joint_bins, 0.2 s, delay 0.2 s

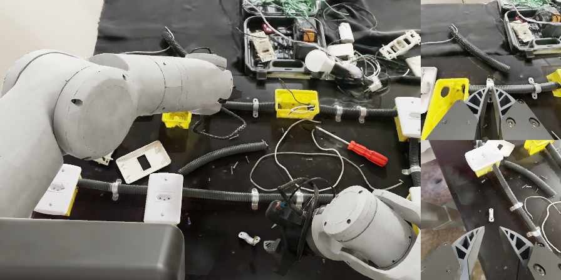R joints -29 4 -9 -139 47 39 13, 233 -193 103, 20 37 -91, 89 -47 0, 30. L joints -5 -114 78 -49 168 9 22, 601 -53 63, 54 -3 -84, -7 -100 0, 13. Camera 29 -79 819, 50 3 -86, 5 -100 0

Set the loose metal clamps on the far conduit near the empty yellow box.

128 128 128 128 128 128 128 86 128 127 130 128 127 129 127 18
